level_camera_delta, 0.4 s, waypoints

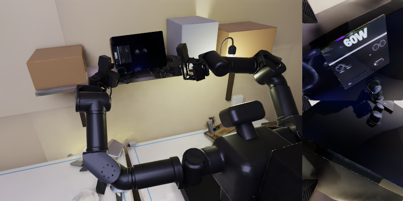R -5 369 1040, -82 11 56, 51 -29 81, 108. L -147 369 1006, 37 5 93, 89 28 -37, 108. Camera 1060, -2 48 87, 100 4 0

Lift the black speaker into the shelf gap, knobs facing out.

R497510491510497503500 L515513501510504503500
